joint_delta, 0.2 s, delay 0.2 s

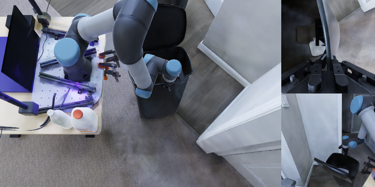R joints -200 -45 123 -164 -89 -31, 488 -30 590, -5 3 -100, 20 -98 -4, 9. Camera 328 -495 1929, 1 29 -96, 100 0 1

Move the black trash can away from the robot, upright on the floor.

R534465500524508548491
